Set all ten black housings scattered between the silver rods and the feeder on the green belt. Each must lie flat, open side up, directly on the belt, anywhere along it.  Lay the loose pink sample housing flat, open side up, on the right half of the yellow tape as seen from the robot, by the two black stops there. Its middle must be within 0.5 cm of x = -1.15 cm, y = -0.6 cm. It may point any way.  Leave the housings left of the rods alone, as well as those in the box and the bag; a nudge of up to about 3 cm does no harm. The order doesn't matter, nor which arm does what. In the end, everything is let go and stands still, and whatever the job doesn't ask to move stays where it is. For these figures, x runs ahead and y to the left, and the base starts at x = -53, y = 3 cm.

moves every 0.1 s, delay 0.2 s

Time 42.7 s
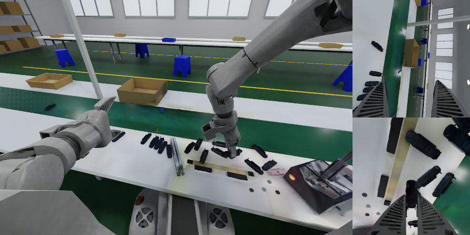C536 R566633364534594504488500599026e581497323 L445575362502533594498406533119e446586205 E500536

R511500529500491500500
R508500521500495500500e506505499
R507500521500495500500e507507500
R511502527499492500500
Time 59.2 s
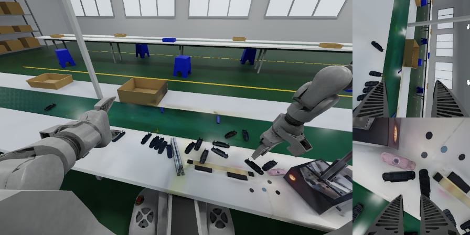C536 R594635359492598518409500458043e629513281 L445575362502533594498406533119e446586205 E500536

R485487486499492499500
R497495498
hold
hold
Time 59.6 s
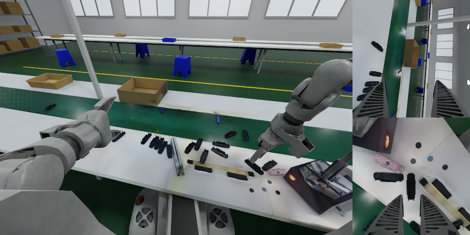C536 R588631353491598515415500448043e629511280 L445575362502533594498406533119e446586205 E500536

hold
R501513499
R501525498
R501526498
R502521499
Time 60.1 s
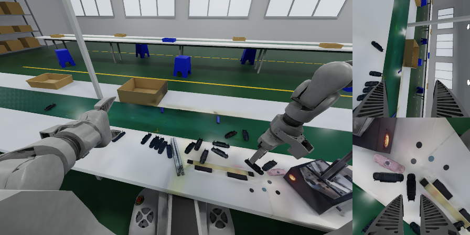C536 R588633353491598515415500448043e629512280 L445575362502533594498406533119e446586205 E500536

R502514500500501500494
R502509501500500500494
R502504502500500499481
R500501501500500500485
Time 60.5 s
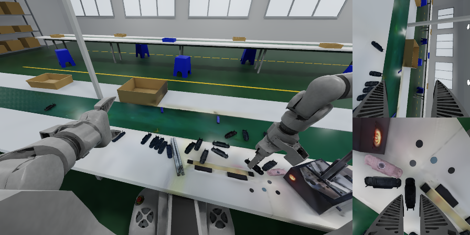C536 R588640352490598515415499448041e629514281 L445575362502533594498406533119e446586205 E500536

R500498501501501500494
R500495502
R500482501e500490497
R500470500e501486495
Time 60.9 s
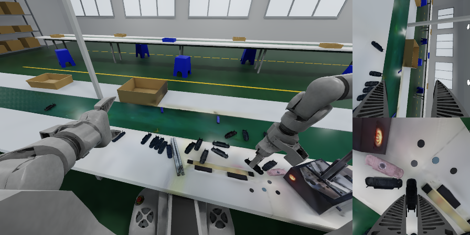C536 R588640352491598515415500448026e629514281 L445575362502533594498406533119e446586205 E500536

R498476505501499500507
R498491503
hold
hold
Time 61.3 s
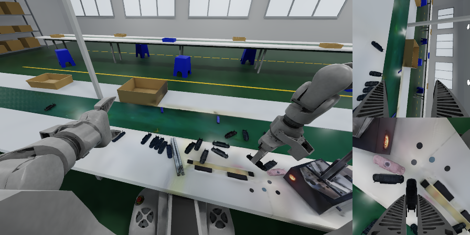C536 R588633352491598515415500448026e629511280 L445575362502533594498406533119e446586205 E500536

hold
R506500510500508500500
R513500521500516500500
R518500530501519499500
R518501529500519499500
R518501529500519499500
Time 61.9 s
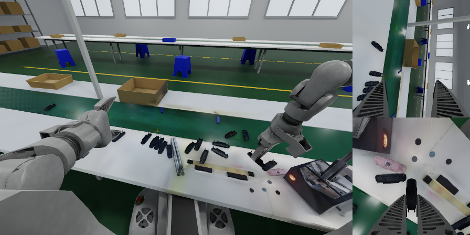C536 R591633357493598516408499461026e628510282 L445575362502533594498406533119e446586205 E500536

R518501530501519499500
R518501529501518499500
R518501529501518499500
R518501529500519499500
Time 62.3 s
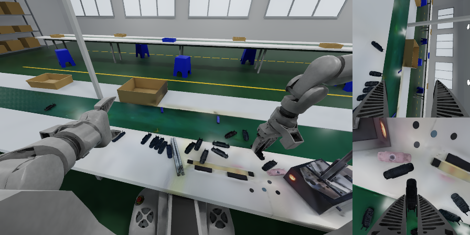C536 R597633367497599517401499487026e625510289 L445575362502533594498406533119e446586205 E500536

R518501529500519500500
R518502530501519499500e489510517
R518502529501519499500
R518506526500519499500
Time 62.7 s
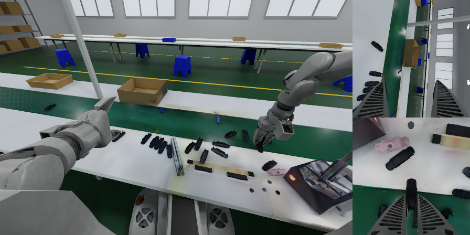C536 R604632379502598517401499514026e621511296 L445575362502533594498406533119e446586205 E500536

R519508527500519499500
R516517524500516499500
R514526520500514499500
R507522510499508499500
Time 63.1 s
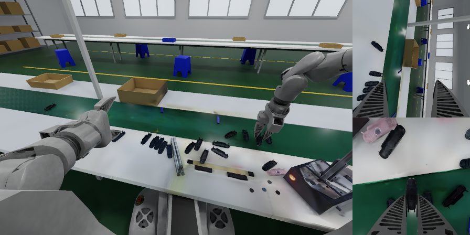C536 R610633388506598516407499538026e617515302 L445575362502533594498406533119e446586205 E500536

R503514503
R500506501500500500514
R498502501500500500514
R498488495500500500510
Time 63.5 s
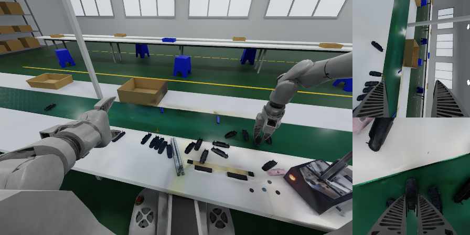C536 R614641393509598515413500548028e612521308 L445575362502533594498406533119e446586205 E500536

R497476489
R497480480499508501479e521489478
R496490472498515502479e521497476
R496498466497517504491
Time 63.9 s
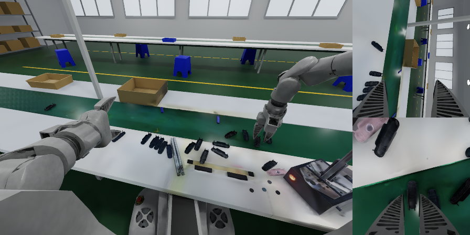C536 R612636389509599514413501549033e615518304 L445575362502533594498406533119e446586205 E500536

R496498466497517504500
R497499466497517503500
R495498467497517503500
R496498469498516503500
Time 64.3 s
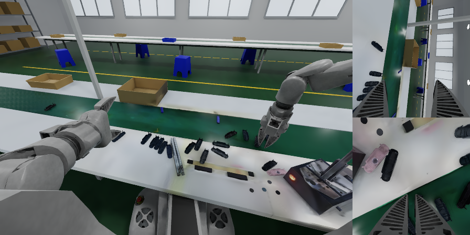C536 R610635377507599508424500565016e622517296 L445575362502533594498406533119e446586205 E500536

R497498474498513503500
R497498479498511503500
R497490476498512503500
R497482470498515503500
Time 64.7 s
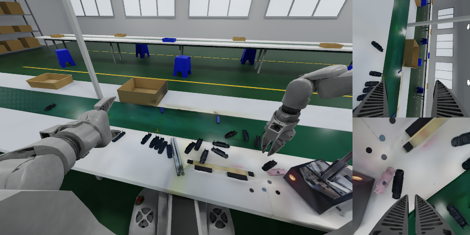C536 R608635364504600503439500580016e627517287 L445575362502533594498406533119e446586205 E500536

R497486483500510503500
R498494497501504502500
Re500497501
hold
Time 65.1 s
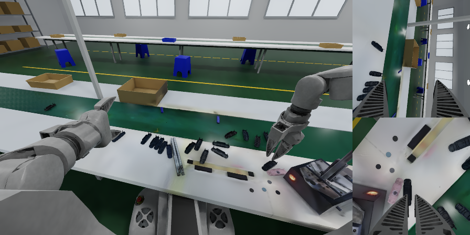C536 R606631355500600500453500588016e630518277 L445575362502533594498406533119e446586205 E500536

R501497504
R501499502
hold
hold
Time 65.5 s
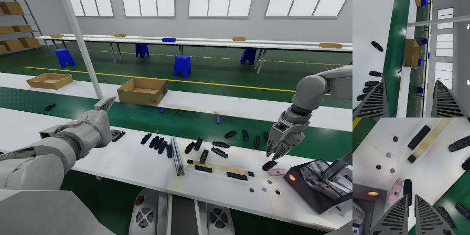C536 R606631354500600500453500588016e630518277 L445575362502533594498406533119e446586205 E500536

hold
R501507500
R501513501
R501515499
R501513498e497492509
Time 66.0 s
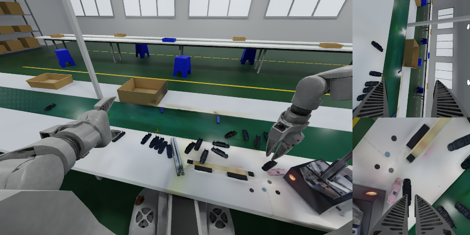C536 R606631355500600501453499588016e630518277 L445575362502533594498406533119e446586205 E500536

R501512498e497490509
R501505506
R500507503
R500511499
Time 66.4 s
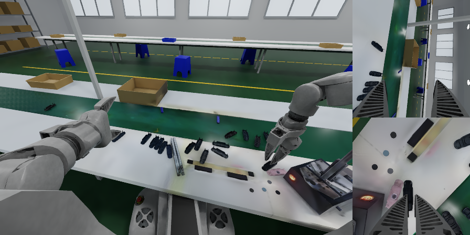C536 R607637354500600500454500589016e629516280 L445575362502533594498406533119e446586205 E500536

R500509499
R500507499
R500503500500500500484
R500501501500500500484
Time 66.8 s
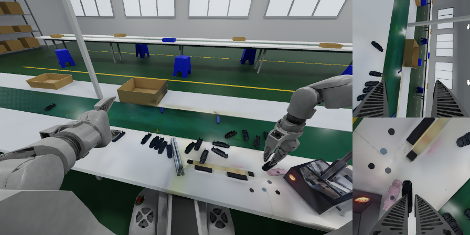C536 R607640354500600500453500589016e629516281 L445575362502533594498406533119e446586205 E500536

R500497502
R499495501
R499481501
R499469500
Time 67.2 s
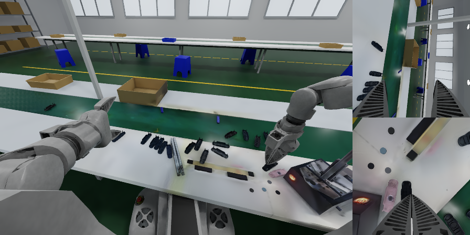C536 R607641355500600500454500589000e629516281 L445575362502533594498406533119e446586205 E500536

R499478501
R498492502e500493500
Re499495502
R499498502
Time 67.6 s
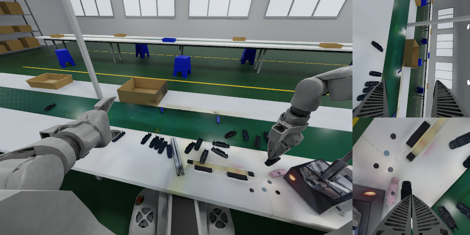C536 R607633355500600500454500589000e630515279 L445575362502533594498406533119e446586205 E500536

hold
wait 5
R509500509500507500500
R518500517500515500500
R523501522500518499500
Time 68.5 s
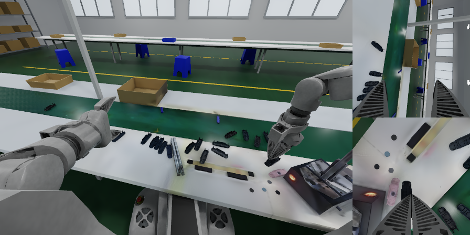C536 R607633355500600500455500589000e629514280 L445575362502533594498406533119e446586205 E500536

R523502521499518499500
R523502521499518499500
R524503519499518499500
R524503518499518499500
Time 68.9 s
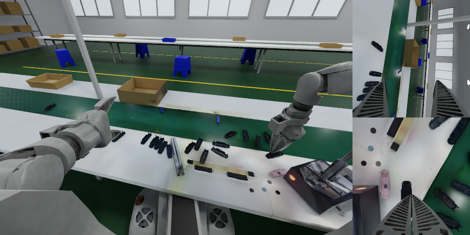C536 R615632364499600501478499598000e627514285 L445575362502533594498406533119e446586205 E500536

R524504518499518499500
R523507518499518499500
R523509518499518500500
R519518515499516500500
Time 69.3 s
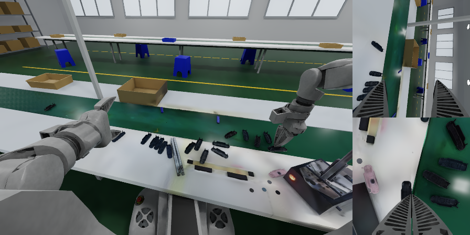C536 R625632373500600501503499600000e624517292 L445575362502533594498406533119e446586205 E500536

R517527511498513499500
R509523503498507499500
R502516497
R498507499500500501516
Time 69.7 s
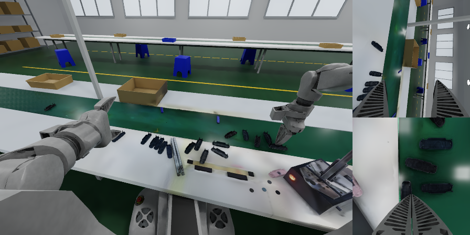C536 R632638380500600501524499597000e619523300 L445575362502533594498406533119e446586205 E500536

R498502501500500501516
R498499500500500500513
R498497499
R499490499
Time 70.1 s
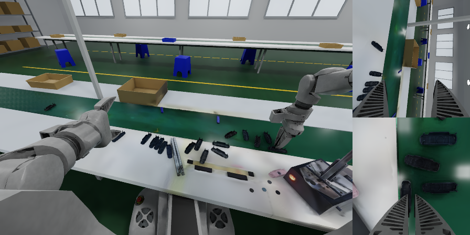C536 R633641380501600500524500597014e618525301 L445575362502533594498406533119e446586205 E500536

R501485499
R492488486498497501500
R485494473497493501500
R487497479498495501500
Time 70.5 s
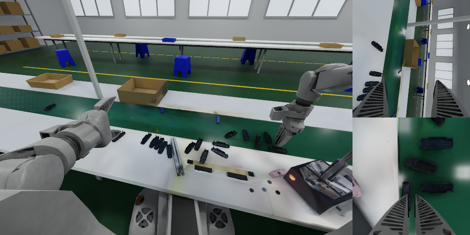C536 R631637379500600500523500597015e619523299 L445575362502533594498406533119e446586205 E500536

R486496481499495501500
R485497473498493500500
R486497480499495501500
R486496482499495501500
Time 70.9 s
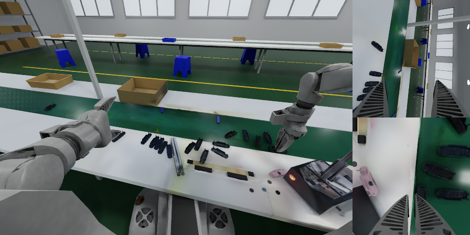C536 R626636369500600496513504599015e623518294 L445575362502533594498406533119e446586205 E500536

R484498474498493500500e507489486
R487498480498494500500e505490491
R487494486499495500500
R487496481499494500500
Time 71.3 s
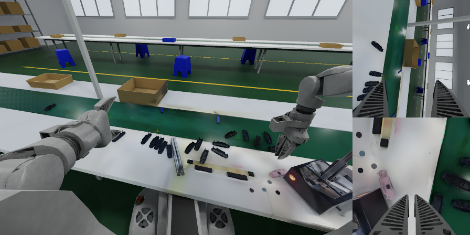C536 R620636359500600493505507600015e626515288 L445575362502533594498406533119e446586205 E500536

R486498479498494500500
R491498488499497500500
R490490484498496500500
R487482475498494500500
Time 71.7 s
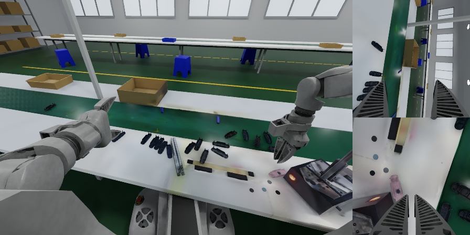C536 R615635353501600492497508600015e628513284 L445575362502533594498406533119e446586205 E500536

R489486485499496500500
R494493498
hold
hold
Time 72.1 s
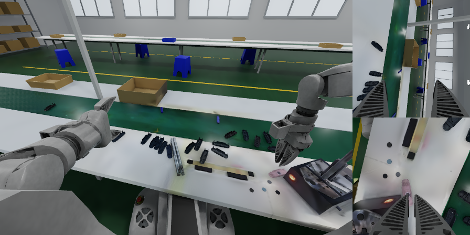C536 R611631346501599490491510599015e629511280 L445575362502533594498406533119e446586205 E500536

hold
hold
hold
hold
hold
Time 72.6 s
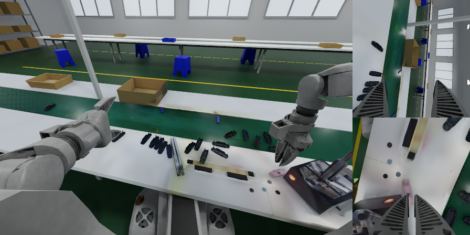C536 R611631346502599490491510599015e629511280 L445575362502533594498406533119e446586205 E500536

hold
R500501499496495500500
R501502498493490499500
R502514496492490499500
R501523495493492499500
R501525494496495499500
R500524496
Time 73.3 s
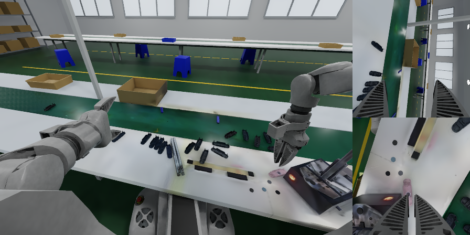C536 R611633346504598482480518596015e627510287 L445575362502533594498406533119e446586205 E500536

R500516499
R500510500
R500504501500500500485
R500502500500500500485
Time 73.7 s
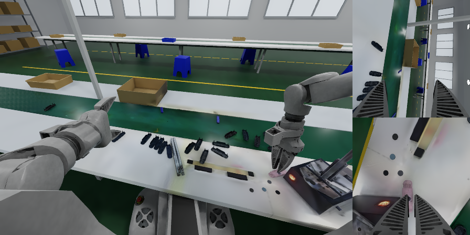C536 R612640345505598480477521595015e625513291 L445575362502533594498406533119e446586205 E500536

R499499501
R499496501e499494502
R500482500e501488497
R500470502
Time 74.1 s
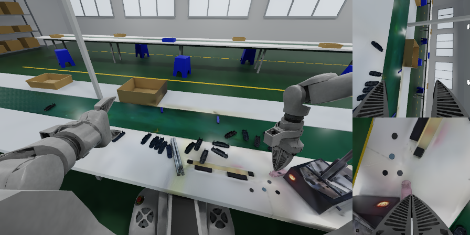C536 R612640345505598480478521595000e625513291 L445575362502533594498406533119e446586205 E500536

R499479502
R500493501
hold
R501501498
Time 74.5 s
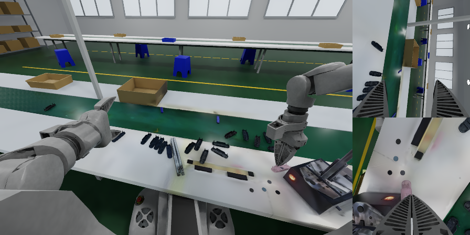C536 R611632346505598480477520595000e625509289 L445575362502533594498406533119e446586205 E500536

R501501498
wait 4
R485500501502505501500
R470501502504510501500
R477500504503507501500
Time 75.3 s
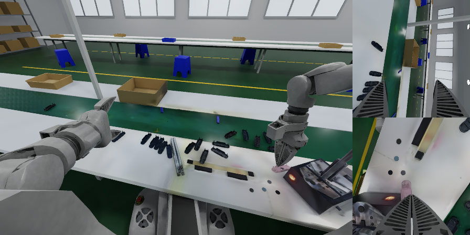C536 R610633345505598480479520596000e625509289 L445575362502533594498406533119e446586205 E500536

R477498505504506501500
R469499506505510501500
R477499505504507500500
R478499504504506499500
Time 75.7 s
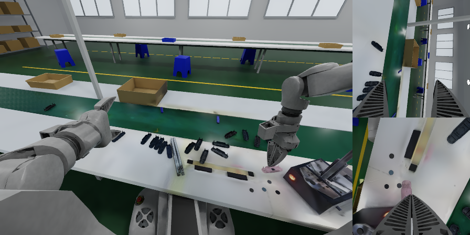C536 R600633346501599484490516598000e625508289 L445575362502533594498406533119e446586205 E500536

R468499504505509500500
R478500502503506500500
R479502501503507500500
R469501504505510500500
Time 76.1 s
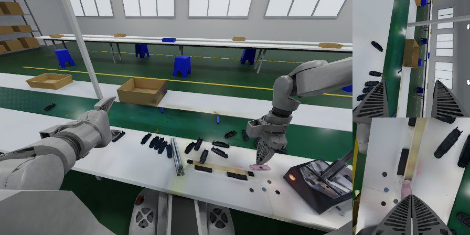C536 R590632347500599490501510599000e624508291 L445575362502533594498406533119e446586205 E500536

R479501501503506499500
R483504499502505499500
R478504503503507500500
R479505500502506499500e494514511
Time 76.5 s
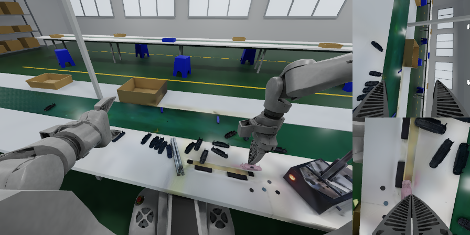C536 R580633348499600495512505599000e623509294 L445575362502533594498406533119e446586205 E500536

R488504499501503499500e496512507
R492509496500503499500
R492509500501503500500
R493509500
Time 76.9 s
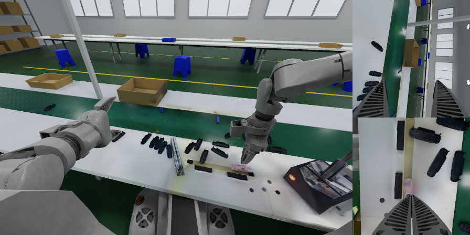C536 R573634349500600498519502598000e621513297 L445575362502533594498406533119e446586205 E500536

R494507500501502500500
R500500500500500500500
R500500500500500500500
R498500502
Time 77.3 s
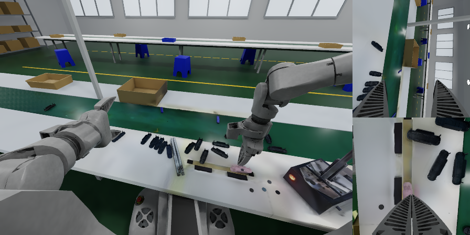C536 R571636349500600498522502598000e620515299 L445575362502533594498406533119e446586205 E500536

R498500503
hold
R499499502
R499499502
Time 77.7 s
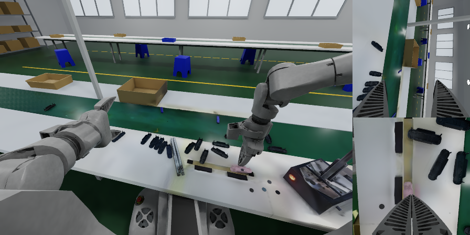C536 R571636349499600498522502598000e620515299 L445575362502533594498406533119e446586205 E500536

R501499499501497498540
R503499495501495496540
R503501495501495496530
R503502497501496497507
R502507498501497498500
R501511500
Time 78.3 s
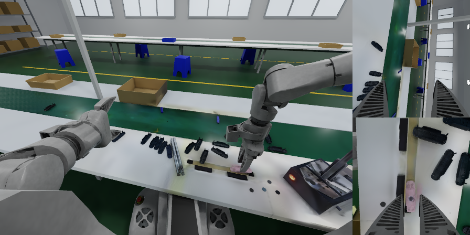C536 R572637347503600499517500599040e619514300 L445575362502533594498406533119e446586205 E500536

R501511499500499499496
R501508500
R501504502500500500481
R500501502500500500484
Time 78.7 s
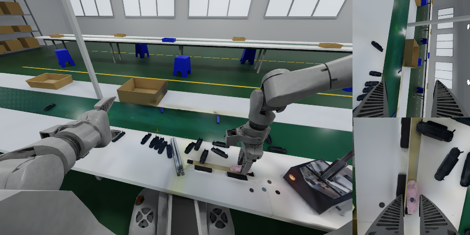C536 R572640346505600499515500599038e619515300 L445575362502533594498406533119e446586205 E500536

R500498502500500500494
R500497501500500500495
R498495501500501501495
R496495502501502501505
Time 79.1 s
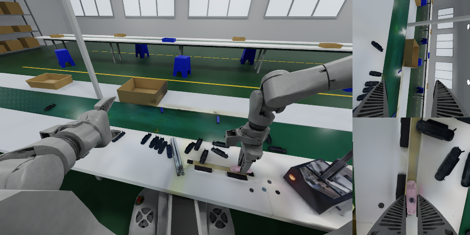C536 R572640346505600499515500599026e619516301 L445575362502533594498406533119e446586205 E500536

R494496501501503502500
R494499501501504502500
R494500500500504502500e499498502
R495500500500503501500e498497502
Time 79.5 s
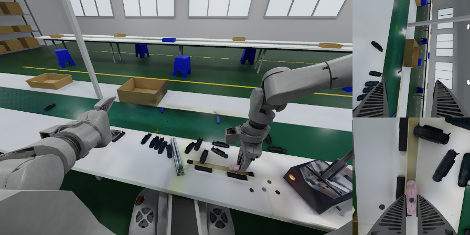C536 R570639347503600500518499598026e619516300 L445575362502533594498406533119e446586205 E500536

R495499504501502501500
R495499503501503501500
R497500501
hold
